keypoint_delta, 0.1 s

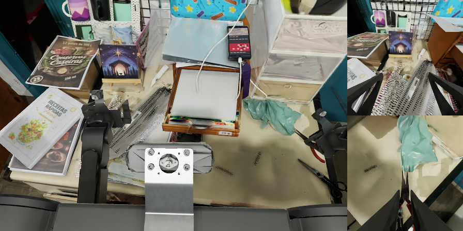R 424 745 348, -31 86 40, 80 0 60, 23. L -235 656 456, 3 36 93, 100 -3 -2, 99. Camera 841, -4 85 52, 100 4 0

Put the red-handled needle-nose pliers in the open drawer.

R494482500519501514482500487
